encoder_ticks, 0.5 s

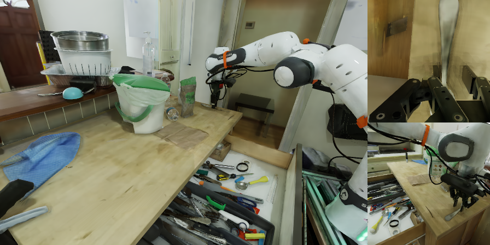R joints -31 53 -23 -59 18 109 -44, 547 -539 21, -2 2 -100, 15 99 1, 38. Camera 465 538 423, 22 -87 -45, -96 -27 6
1690,2647,1788,1371,2257,3283,1546,38

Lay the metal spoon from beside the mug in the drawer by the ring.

1685,2660,1791,1379,2260,3302,1549,38
